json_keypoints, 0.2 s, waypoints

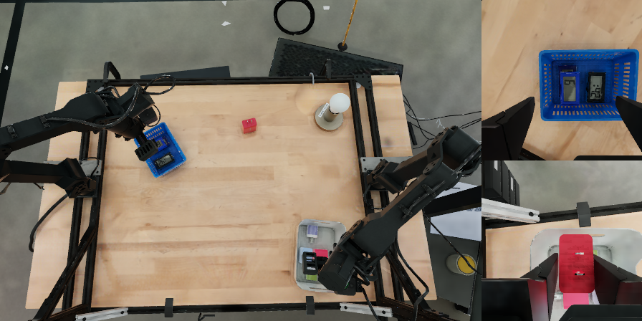R -277 -264 107, -47 5 -88, 11 99 0, 27. L 129 248 131, 11 -21 -97, -86 -52 1, 79. Camera -185 -17 996, 26 -1 -97, -2 -100 1
{"right": {"points": [-219.8, -270.0, 212.6, -279.3, -287.3, 107.1, -274.0, -240.5, 107.0]}, "left": {"points": [115.6, 272.8, 247.3, 86.6, 222.3, 131.3, 171.5, 273.4, 130.1]}}

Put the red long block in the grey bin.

{"right": {"points": [-220.1, -270.2, 176.8, -277.9, -274.0, 71.2, -275.6, -254.2, 71.1]}, "left": {"points": [115.5, 273.0, 247.3, 86.4, 222.2, 131.4, 171.7, 273.6, 130.2]}}
